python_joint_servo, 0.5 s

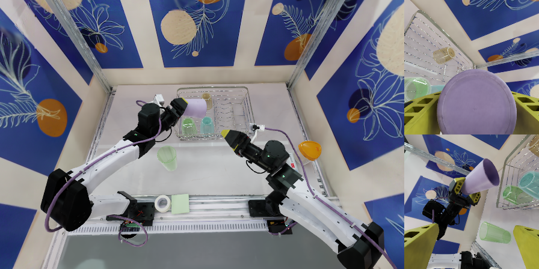R joints 35 37 22 13 -14 68, 222 -99 266, 65 76 -5, 26 -28 -92, 92. L joints -31 75 49 12 5 -66, 365 71 267, 79 -56 -25, -3 -44 90, 70. Camera -118 -7 854, 51 0 -86, -2 -100 -1
right.servo_j([0.619, 0.639, 0.376, 0.223, -0.246, 1.184])
right.gripper.move(0.092)
left.servo_j([-0.533, 1.308, 0.849, 0.211, 0.083, -1.157])
left.gripper.move(0.070)

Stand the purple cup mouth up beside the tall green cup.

right.servo_j([0.669, 0.882, 0.488, 0.388, -0.149, 1.493])
right.gripper.move(0.093)
left.servo_j([-0.714, 1.167, 0.664, 0.465, -0.187, -1.470])
left.gripper.move(0.028)
